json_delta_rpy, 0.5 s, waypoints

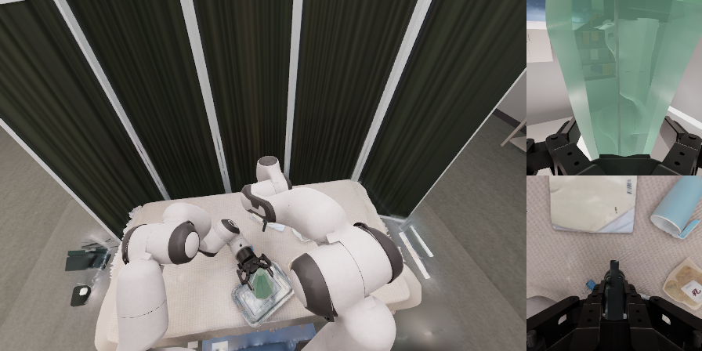R 528 -115 232, -2 1 -100, -52 -85 0, 17. L 258 -55 159, -88 -46 12, 46 -89 0, 85. Camera -50 -62 1107, 68 -4 -73, -10 -99 -4

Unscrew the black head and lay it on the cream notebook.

{"right": {"position": {"x": 136.9, "y": -26.2, "z": -107.6}, "rotation": {"roll": -0.3, "pitch": -0.7, "yaw": -21.0}, "grip": 0.00}, "left": {"position": {"x": 60.3, "y": 43.8, "z": -6.3}, "rotation": {"roll": 0.0, "pitch": -0.4, "yaw": 0.7}, "grip": 1.00}}
